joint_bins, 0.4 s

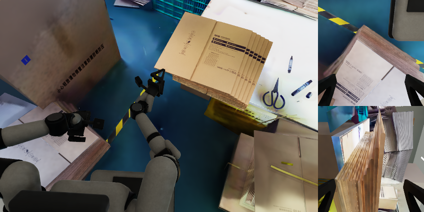R joints -14 4 -34 -78 -65 60 10, 616 -151 507, 89 -45 -7, 6 -3 100, 89. L joints -55 73 -74 -142 -6 59 -58, 302 181 520, -1 0 -100, -100 -1 1, 89. Camera 3 -196 1415, 44 5 -90, 6 -100 -3

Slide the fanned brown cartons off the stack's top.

119 102 151 168 125 119 147 167 128 128 128 128 128 128 128 253
